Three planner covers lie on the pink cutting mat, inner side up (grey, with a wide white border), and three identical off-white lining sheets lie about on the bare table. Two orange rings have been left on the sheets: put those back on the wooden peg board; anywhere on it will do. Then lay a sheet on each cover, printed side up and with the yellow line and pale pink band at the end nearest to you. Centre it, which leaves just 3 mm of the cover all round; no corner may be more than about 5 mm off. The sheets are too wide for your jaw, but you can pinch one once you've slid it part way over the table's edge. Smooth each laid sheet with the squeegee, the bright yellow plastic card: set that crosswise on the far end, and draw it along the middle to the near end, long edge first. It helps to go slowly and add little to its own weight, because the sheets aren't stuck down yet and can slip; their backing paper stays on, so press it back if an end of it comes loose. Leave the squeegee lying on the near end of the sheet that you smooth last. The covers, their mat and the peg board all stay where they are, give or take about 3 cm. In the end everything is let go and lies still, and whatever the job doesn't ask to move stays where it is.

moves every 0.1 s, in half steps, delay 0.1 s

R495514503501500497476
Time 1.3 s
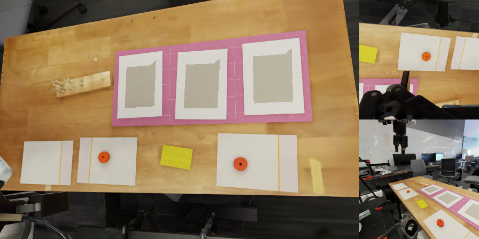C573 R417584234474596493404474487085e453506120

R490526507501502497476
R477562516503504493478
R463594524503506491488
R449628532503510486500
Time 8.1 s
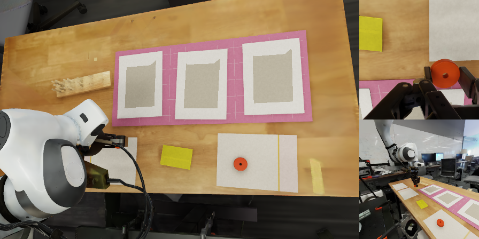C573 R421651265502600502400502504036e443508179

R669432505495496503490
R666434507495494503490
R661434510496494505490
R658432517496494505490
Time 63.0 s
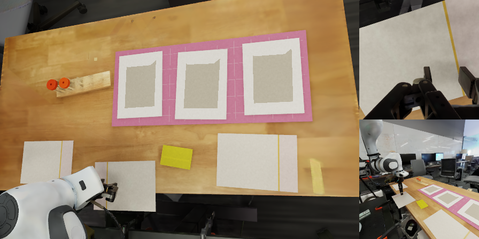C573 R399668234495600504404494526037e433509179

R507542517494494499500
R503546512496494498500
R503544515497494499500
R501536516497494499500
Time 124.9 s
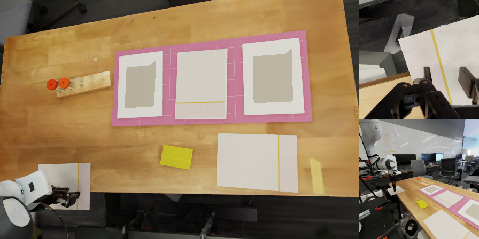C573 R366668223495599489403498523037e422514181

R558462476486478543500
R559474470490478546500
R549480472493480541500
R547490469496476551500
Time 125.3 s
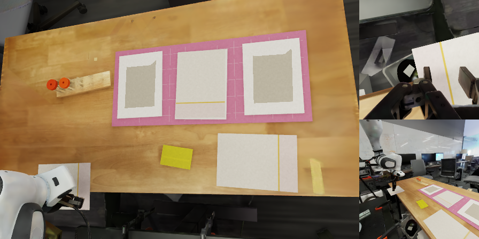C573 R372665219473593477404476517037e432511181

R547498466497474564500
R545514470503472570500
R542530477510470575500e575534580
R531548489513474566500e573554603
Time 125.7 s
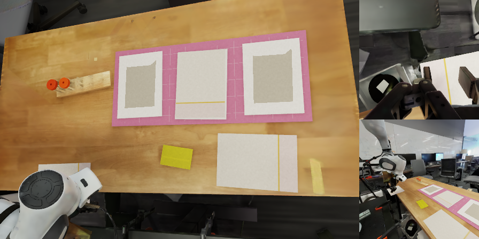C573 R377665213447580470416447506037e440512187

R519562499515480555500e569570617
R510564508512486535500
R501560519507492522500
R498546523505496511500
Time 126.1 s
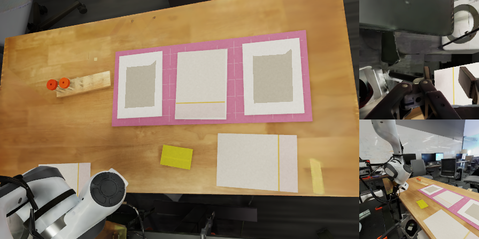C573 R379672211435570469427432499037e446518196

R499536524505498504500
R507524522507498500500
R512518518506500498500
R518516517507500496500
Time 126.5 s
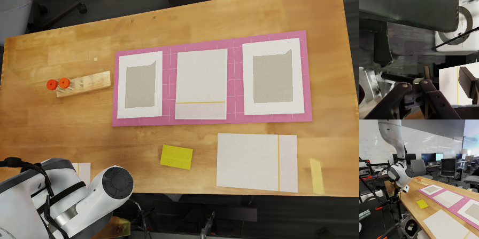C573 R376674213433567468429429499037e448522202

R519516514507500496500
R519516514507500496500
R519516514507500496500
R515514512505500497500
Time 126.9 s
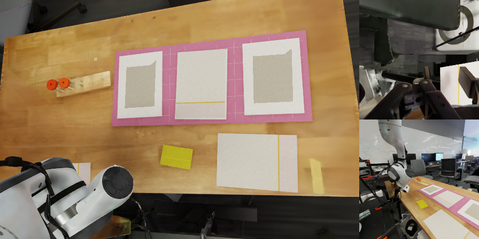C573 R378675214434569470428430498037e448522202

R510510508
R505506504
hold
hold
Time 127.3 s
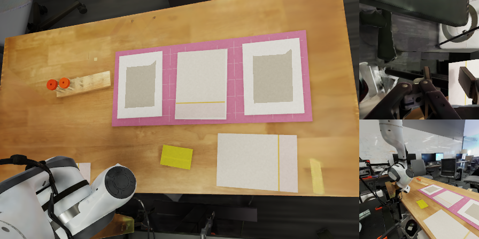C573 R379677214434569470428431497037e448523202

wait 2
R502492499
R502486496
R508472490
R512458485
R512450468
R512444446
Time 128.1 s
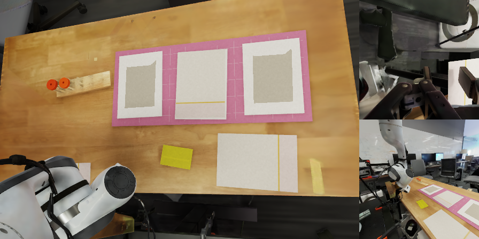C573 R379674214434569471428431497037e448521200

R508454425
R504466413
R503484421
R504500437
